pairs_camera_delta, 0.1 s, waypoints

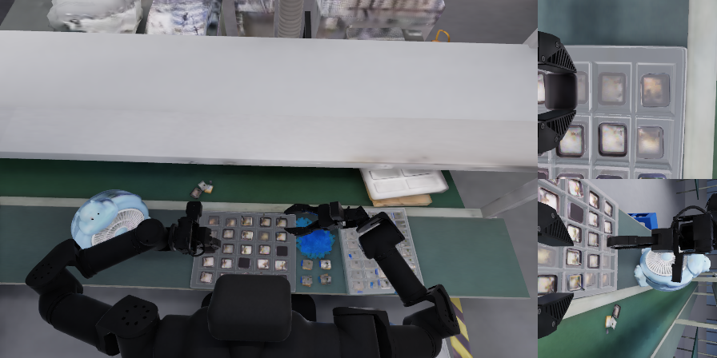R 66 152 1045, -92 14 35, 2 -91 41, 56. L -227 256 1103, 6 42 90, 100 -1 -7, 45. Camera 1157, 1 -41 -91

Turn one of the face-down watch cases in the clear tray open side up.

R: position x=+5 y=-4 z=-20 rotation rx=-0.4 ry=-6.6 rz=+3.3 grip=-1 | L: position x=+21 y=-30 z=-41 rotation rx=+0.3 ry=+15.0 rz=-7.1 grip=-8
